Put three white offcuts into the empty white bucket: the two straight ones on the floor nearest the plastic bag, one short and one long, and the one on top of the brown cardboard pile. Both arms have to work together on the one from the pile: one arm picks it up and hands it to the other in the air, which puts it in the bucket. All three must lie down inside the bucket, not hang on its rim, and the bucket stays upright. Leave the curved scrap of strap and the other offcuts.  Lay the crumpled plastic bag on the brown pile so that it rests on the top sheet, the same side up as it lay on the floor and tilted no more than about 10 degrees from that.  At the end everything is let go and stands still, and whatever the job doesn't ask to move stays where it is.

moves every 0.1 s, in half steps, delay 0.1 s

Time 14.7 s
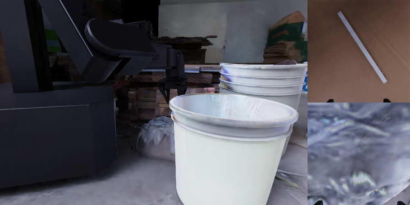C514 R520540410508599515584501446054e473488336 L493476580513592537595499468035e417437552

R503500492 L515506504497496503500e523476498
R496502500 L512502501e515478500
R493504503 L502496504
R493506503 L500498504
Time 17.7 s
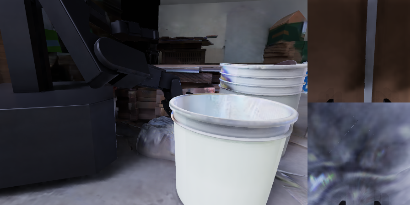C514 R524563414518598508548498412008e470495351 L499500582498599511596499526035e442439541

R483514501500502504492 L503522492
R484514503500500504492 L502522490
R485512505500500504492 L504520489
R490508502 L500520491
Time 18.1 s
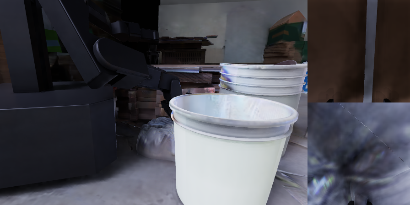C514 R523564414517598508548499412008e470496351 L498502582498599511596499526035e443440540

R490480502 L502518490
R491450500 L502514490
R496426500 L504512489
R506412495501496493492 L504510489
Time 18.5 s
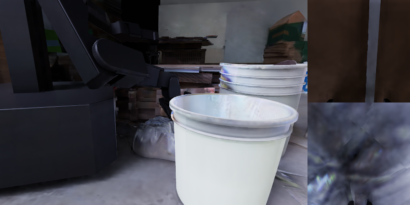C514 R519558415512599507547501412008e469496350 L498502582498599511596499526035e443441540

R513436494503496492492 L504510489
R506436495503494492492 L503508492
R493426490500494496492e522472461 L503508492
R497426488500492491492e527468457 L503508492
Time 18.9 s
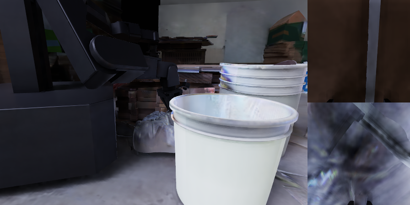C514 R517548413512599507548501412008e470494345 L498503582498599511596499526035e443441540

R492426486500486491492 L503508492
R491412491503486492492 L503508492
R485406491505486491492 L503508492
R497432493505490491492e534456465 L501508493
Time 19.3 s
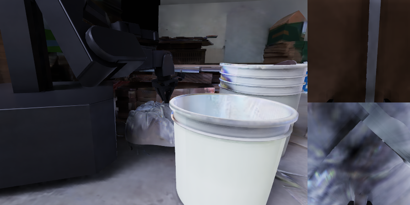C514 R511537410511599508554501416008e472490337 L498503582498599510596499526035e443441540

R500432496505490491492e544448467 L503508492
R504416489499488489492 L501508493
R501400493503488488492 L503508492
R503428501504490489492e541450479 L502508495
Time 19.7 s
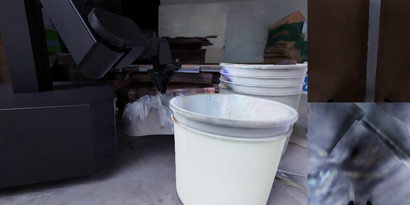C514 R507526409512599510559501419008e477483332 L498503582498599510596499526035e443441540

R509430500503492492492e553434480 L502508495
R515416493500490491492 L503508492
R516400497503490488492 L503508492
R511428499502492490492e551422486 L503508492
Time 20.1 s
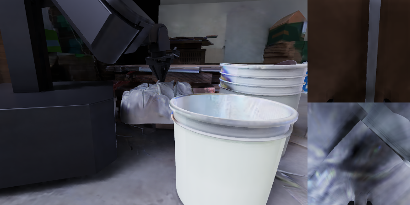C514 R507514409513598512561502421008e484473329 L498503582498599510596499526035e443441540

R510430498500490491492e545426488 L503508492
R508422494501492493492 L503508492
R512404497504492489492 L503508492
R512428497502494490492e535422491 L503508492
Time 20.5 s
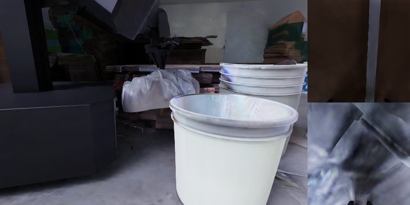C514 R507503409514598514565502424008e491461328 L498503582498599510596499526035e443441540

R509430496502492490492e531424490 L503508492
R506424493501492493492 L503508492
R511406495502492490492 L503508492
R511430499503494492492e521424493 L503508492
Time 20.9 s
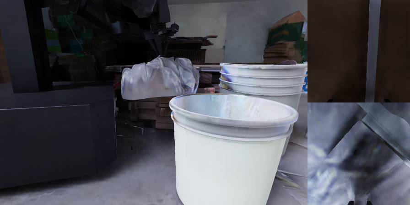C514 R507491409514598516568502427008e496450327 L498503582498599510596499526035e443441540

R512430497502494490492 L503508492
R504426489501494493492 L501508493
R506408493503492492492 L503508492
R514426496504496489492e510420489 L502508495
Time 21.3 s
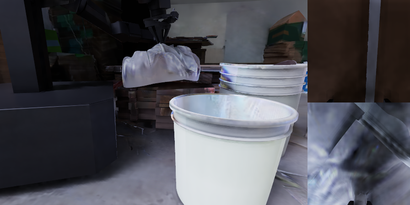C514 R507480409513598518571503430008e498439326 L498503582498599510596499526035e443441540

R514426496503496488492 L502508495
R502432490499494494492 L503508492
R504424494503494492492 L503508492
R509428496504496489492e498428486 L501508493
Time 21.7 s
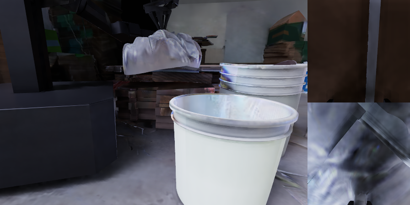C514 R508469409515597519573502432008e500429325 L498503582498599511596499526035e443441540

R507450492502498490492e496434486 L503508492
R507460490500498491492 L501508493
R500466491 L501508493
R501462493500498496492e493446490 L502508495
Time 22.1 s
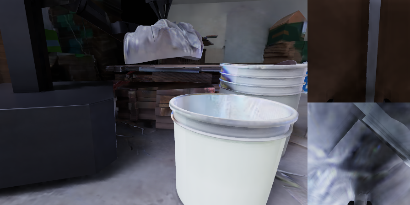C514 R508463409517597520574502433008e500420324 L498503582498599511596499526035e443441540

R505458496501496493492e491436489 L502508495
R510462489499498489492 L501508493
R504474489 L503508492
R502476490e489454490 L501508493
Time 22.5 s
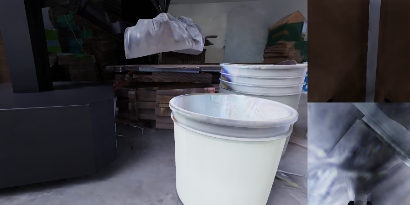C514 R508459409518596522575501434008e499413324 L498503582498599511596499526035e443441540

R502470495e487442491 L501508493
R511466491500500491492 L502508495
R503480492 L502508495
R504490489e491480491 L501508493
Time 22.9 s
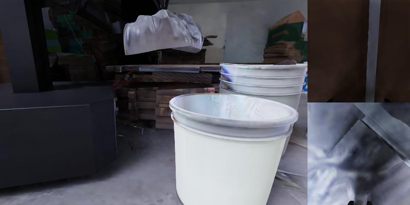C514 R508456410518596522576501435008e498409324 L498503582498599511596499526035e443441540

R503490492e492480493 L501508493
R505486491 L502508495
R505484491 L502508495
R504488494 L501508493
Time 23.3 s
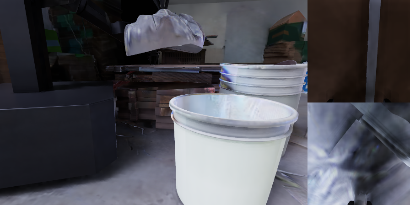C514 R509455409518596522575501434008e498407323 L498503582498599511596499526035e443441540

R500494496 L501508493
L501508493
L502508495
L502508495
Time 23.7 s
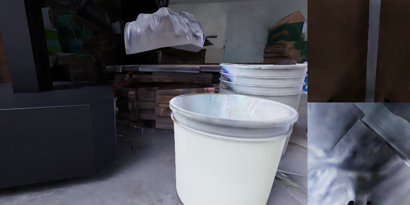C514 R509455409519596522575500434008e497407323 L498503582498599511596499526035e443441540

L501508493
L501508493
L502508495
L501508493
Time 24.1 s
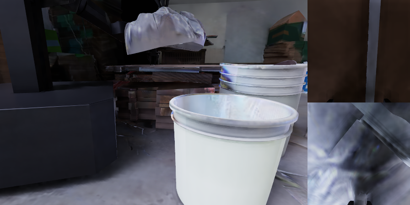C514 R509455408519596522575500434008e497406322 L498503582498599511596499526035e443441540

L503508492
L501508493
L503508492
L502508495
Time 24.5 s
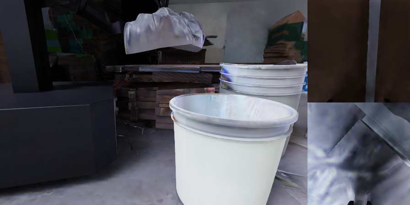C514 R509455408519596522575500434008e497406322 L498503582498599511596499526035e443441540

L502508495
L501508493
L501508493
L501508493
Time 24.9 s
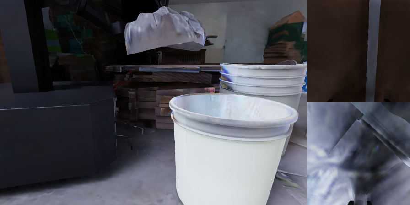C514 R509455408519596522575500434008e497406322 L498503582498599511596499526035e443441540

L502508495
L502508495
L501508493
L503508492
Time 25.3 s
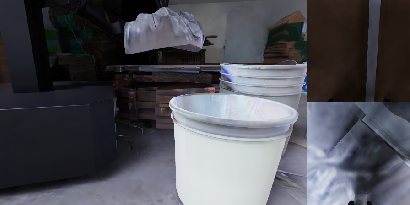C514 R509455408519596522575500434008e497406322 L498503582498599511596499526035e443441540

L502508495
L501508493
L501508493
L503508492
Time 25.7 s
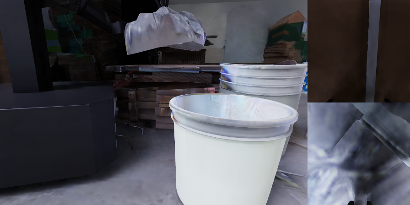C514 R509455408519596522575500434008e497406322 L498503582498599511596499526035e443441540

L502508495
L501508493
L503508492
L501508493
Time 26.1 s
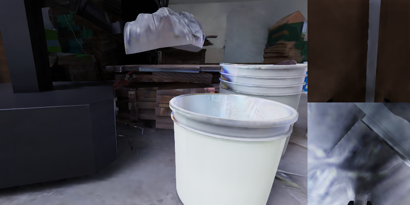C514 R509455408519596522575500434008e497406322 L498503582498599511596499526035e443441540

L501508493
L502508495
L502508495
L501508493
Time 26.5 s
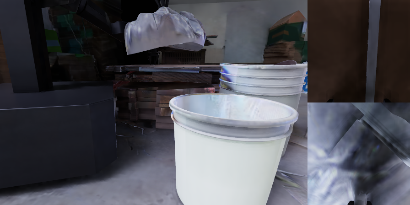C514 R509455408519596522575500434008e497406322 L498503582498599511596499526035e443441540

L503508492
L503508492
L501508493
L501508493
L502508495
R507498530500500500504 L501506493
R514494560 L501502493
R510494557 L502502495
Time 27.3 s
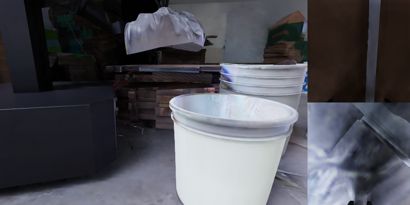C514 R509454412519596522575500434008e498405326 L498503582498599511596499526035e443441540

R513492558e519462562 L502504495501502502494
R522494558e515458561 L502504495501502502494
R530488576 L504504494500502500488
R516496559 L504504494500502500488
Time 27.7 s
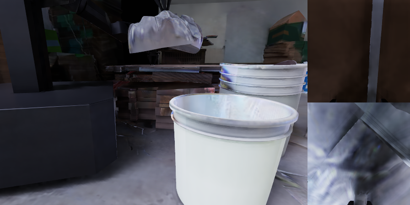C514 R511453424519595523576500435008e502400337 L498503582498599510596499527027e443441540

R516500550500500500500 L502502495500502500488
R522500558e511482559 L502502495500502500488
R522500582e513480582 L500502496501502502490
R515496557 L501502497501502502492
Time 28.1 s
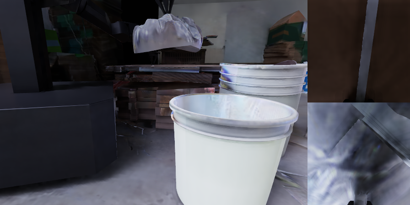C514 R514453435519596523576500435008e505399348 L498503581498599511596499527008e443441540

R517498552499498498500 L499502498500502500495
R524502557 L499502498500502500495
R524502581502498499500 L499502498500502500495
R511502559
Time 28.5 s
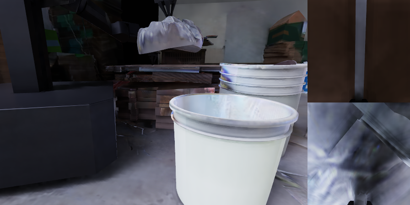C514 R517452446519596523578500438008e506397358 L499503581498599511596499527005e443441540

R517504552e501496550
R523506560500500500500e499496560
R521506580 L499502498498502501504
R511500559
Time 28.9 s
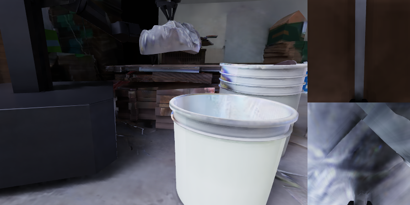C514 R520453457518595524579500439008e507396369 L499503581498599511597499526004e443441540

R517502552501500497500
R524504557
R525506579
R509508558
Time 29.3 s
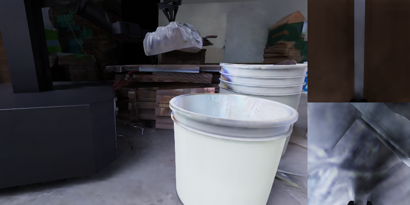C514 R523452468519595525580500440008e506396379 L499503581498599511597499526004e443441540

R515510552500500500500
R524514557
R524518577500500500500
R506522557
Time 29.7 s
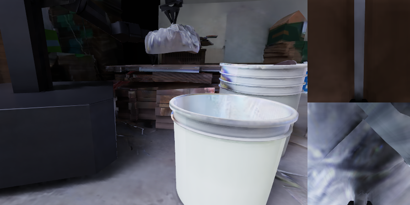C514 R526451479520594526581499442008e504397390 L499503581498599511597499526004e443441540

R509538544
R521550545
R514550546499502503500
R499562540 L499476494503508501500
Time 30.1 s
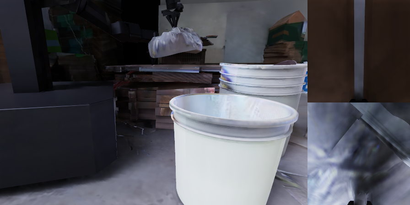C514 R528456488520595526581499441008e502400399 L499503581498599511597499526004e442440541

R505568526 L498450490505514502500
R507586515 L498432490515526500500
R498592510 L489422496522530495500
R492586506 L494430481521534488500
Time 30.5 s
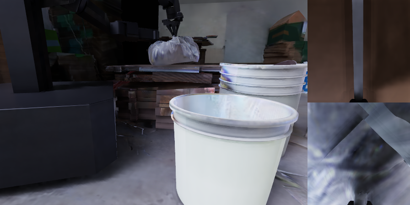C514 R530467491520594526581499441008e501407404 L498495576498599514599500512004e438439543

R491582504 L499444465518538487500
R491556504499498503523 L495458456517540488500
R489534505497498503523e502534504 L493452461518538487500
R494516505498500501517e500524504 L492448464518536487500e445480523
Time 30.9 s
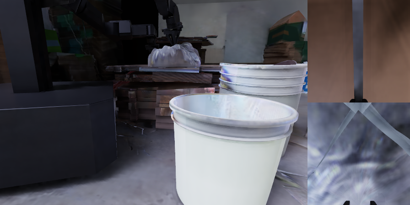C514 R530476490521594525582497442028e502413405 L499489567510597523599493486004e427438548

R489516509 L493450461517538488500
R486488502 L493450459517538488500
R483458497 L490452463518536487500
R488434483 L489460466515532489500
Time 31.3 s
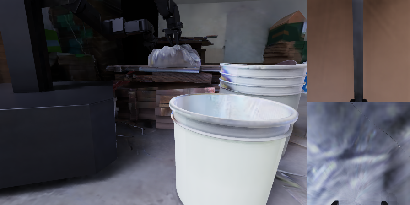C514 R529475490519595524581499441031e502412403 L499482558523593528591489461004e420436551

R497418470 L489458472513528490500
R506420460 L491460480513524490500
R500440452 L489464481514522492500
R493454451 L490466483514520492500
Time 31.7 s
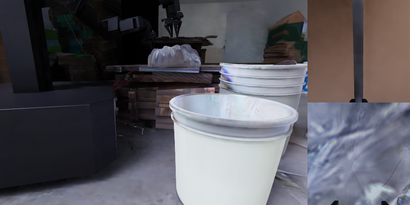C514 R529462483520595525581499441031e504405396 L498478551533590529582488444004e415435553

R492464453 L491468484512518492500
R495468460 L489474490508514494500
R495476480 L490478502506506495500
R494478483 L491478504506504495500
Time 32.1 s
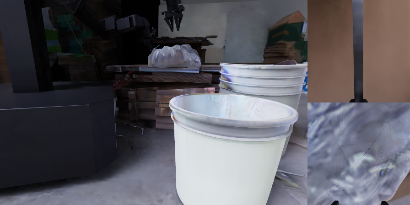C514 R528457475519595525581499441031e506402388 L498475547539587529575488435004e413434553

R494480483 L492478501506506495500
R499478478 L492478501506508495500
R502478481 L491478504507504497500
R500480485e498476481 L490480507507502497500
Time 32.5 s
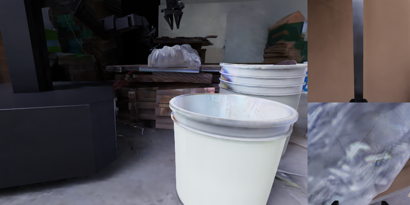C514 R527456472519595525581499442031e506400385 L498474545542586528572488432004e411435553

R498482486e497474484 L494478505506504495500e486500502
R505480482 L491480504505504496500e484500503
R502488481 L491484504503504497500
R501494488 L493484503
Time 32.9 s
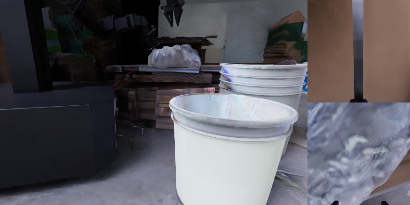C514 R527453470519595526581500442031e506398382 L498473544544585528569488429004e411435553

R501494493 L492484510
R501494497 L492484510
R501494497 L492484510
R501494497 L492484512
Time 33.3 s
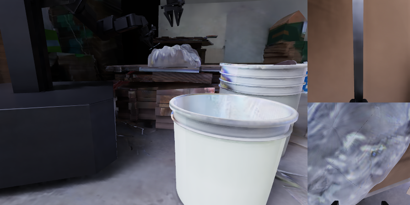C514 R527453469519595526581500442031e506398381 L498472544544585529569488428004e410435554

R501494497 L495488509
R503494497 L497492503
R503496497 L500494500
L502494504
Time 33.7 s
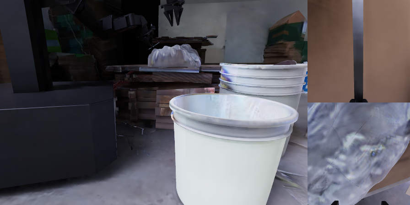C514 R527453469519595526581499442031e506397381 L497472545544585529569489428004e409434554

L502496504
L499496503
hold
hold
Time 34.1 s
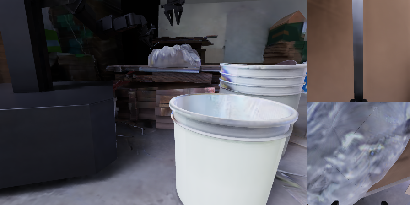C514 R527453469519595526581499442031e506397379 L497471545545584530569489429004e409434554

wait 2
R502498475507504501500 L493494470497508499500
R504496450515510504500 L485486443496518495500
R503498453513508505500 L485490448497518497500
R497504455514506507500 L481494449495516498500
